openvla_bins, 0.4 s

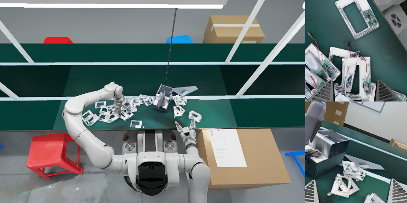R 242 144 1290, -2 -62 78, 94 -29 -20, 119. L -253 86 1434, -2 51 86, -55 72 -43, 69. Camera 1359, 2 -51 -86

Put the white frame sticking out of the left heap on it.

128 128 128 128 128 128 253 141 146 137 128 126 125 146
